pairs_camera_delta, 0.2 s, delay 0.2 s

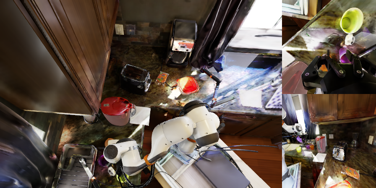R -161 424 1187, -4 42 91, -66 67 -34, 60. Camera 1392, 0 -45 -89

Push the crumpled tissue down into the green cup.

position x=-52 y=+53 z=-5 rotation rx=-2.3 ry=+3.5 rz=+2.6 grip=-1
